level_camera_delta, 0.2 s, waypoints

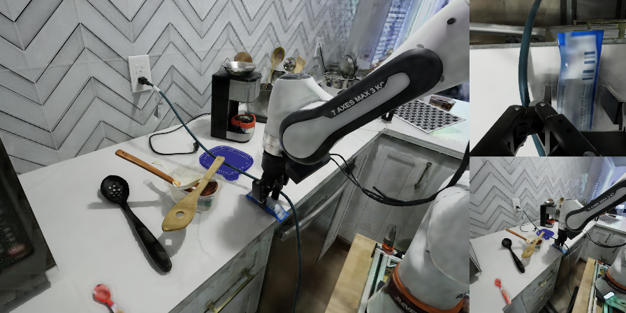R 128 476 547, -1 100 0, -72 -1 -69, 56. Camera 496, 4 52 85, 100 -7 0

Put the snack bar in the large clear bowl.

R499502500500500499459
